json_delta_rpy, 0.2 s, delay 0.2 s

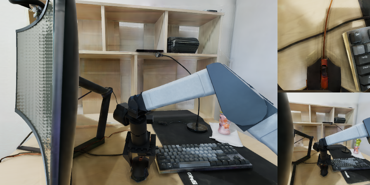R 380 320 24, 37 -13 -92, -30 -95 2, 61. Camera -59 396 369, 97 -16 -16, -16 -99 1

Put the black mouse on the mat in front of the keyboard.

{"arm": {"position": {"x": -3.0, "y": -1.2, "z": 25.8}, "rotation": {"roll": 0.0, "pitch": 0.1, "yaw": 1.0}, "grip": 0.69}}
